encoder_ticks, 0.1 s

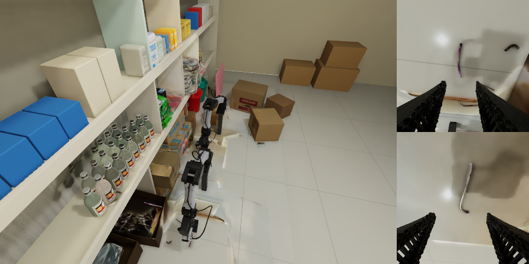R joints 78 160 79 -6 0 74, 83 0 67, 2 5 -100, 5 -100 -5, 93. L joints 89 154 80 -14 -1 -7, 6 759 100, -1 3 -100, 99 11 -1, 54. Camera -180 1265 1370, 19 -75 -64, -97 -25 0
2931,3863,2950,1974,2043,2893,93,3059,3806,2962,1893,2037,1963,54

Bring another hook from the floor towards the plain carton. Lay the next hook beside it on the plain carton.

2941,3949,3047,1929,2040,2926,93,3078,3967,3115,1880,2043,1977,55
